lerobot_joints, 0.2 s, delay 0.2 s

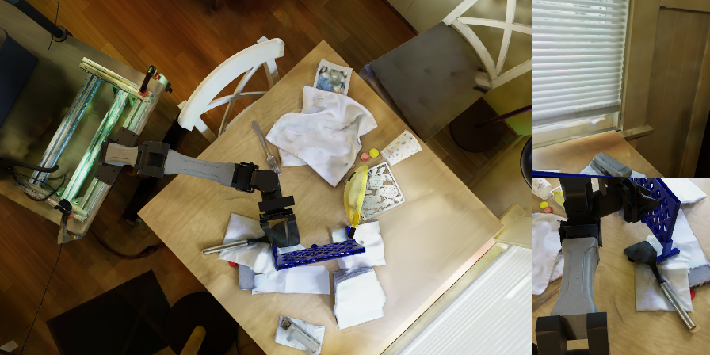R joints 17 136 118 21 67 -7, 618 21 274, 63 -77 2, -77 -63 7, 42. Camera 531 114 1462, -3 4 -100, 88 47 0
{"j1.pos": 16.9, "j2.pos": 136.3, "j3.pos": 118.2, "j4.pos": 20.8, "j5.pos": 67.5, "j6.pos": -6.7, "grip.pos": 57}

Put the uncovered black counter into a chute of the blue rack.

{"j1.pos": 17.3, "j2.pos": 135.7, "j3.pos": 118.1, "j4.pos": 24.3, "j5.pos": 67.9, "j6.pos": -7.5, "grip.pos": 56}
